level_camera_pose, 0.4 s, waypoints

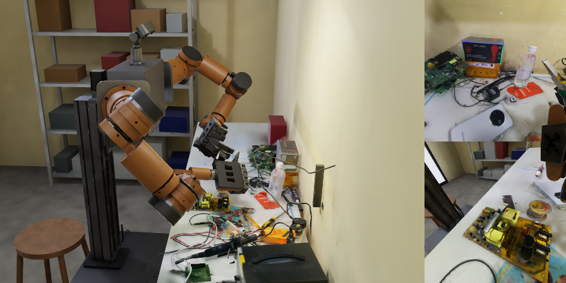R 70 822 1763, -30 60 74, -80 -58 14, 47, tips -94 -72 150, -115 -135 145, -81 -144 148, -37 -90 43, -19 -109 35. L 63 743 1843, 70 71 -10, 43 -53 -73, 41, tips -96 76 147, -97 118 153, -72 134 149, -37 91 42, -18 109 35. Camera 951, 0 34 94, 100 0 0
R518705691470560574420442514047t500500500i500500500m500500500r500500500l500500500 L516686711570571490543447427041t500500500i500500500m500500500r500500500l500500500

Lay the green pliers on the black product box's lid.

R518705691470560574420442514044l500500499 L517682706576564489534446423041l500500499
